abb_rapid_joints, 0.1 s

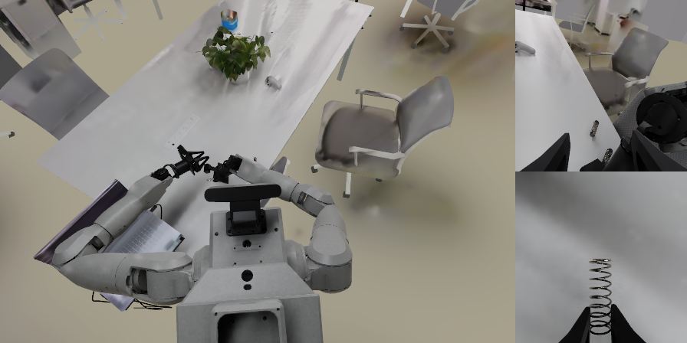R joints -43 -16 68 77 -11 -38 42, 557 177 74, 5 59 -80, 100 -6 1, 15. L joints 28 68 -52 -105 75 -4 26, 575 195 285, 54 -84 -10, -80 -54 24, 46. Camera -122 -24 1362, 48 -2 -88, -7 -100 -2
T_ROB_R: MoveAbsJ [-42.9,-16.3,68.1,77.5,-11.1,-38.2,42.5], vmax, fine, tool0;
T_ROB_R: g_MoveTo 15.1;
T_ROB_L: MoveAbsJ [27.5,68.3,-51.6,-105.0,74.9,-3.9,25.6], vmax, fine, tool0;
T_ROB_L: g_MoveTo 46.3;

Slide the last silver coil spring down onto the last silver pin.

T_ROB_R: MoveAbsJ [-41.9,-18.7,65.0,78.5,-13.4,-32.6,44.0], vmax, fine, tool0;
T_ROB_R: g_MoveTo 7.4;
T_ROB_L: g_MoveTo 46.9;
